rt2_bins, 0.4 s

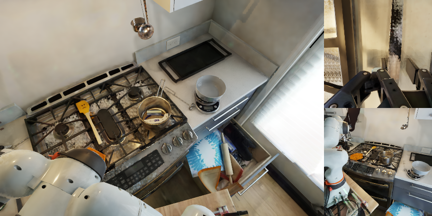R 388 624 22, -3 -1 -100, -36 93 0, 35. Camera 99 36 903, 53 -12 -84, -22 -97 0

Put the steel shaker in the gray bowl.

0 112 116 175 128 128 128 152
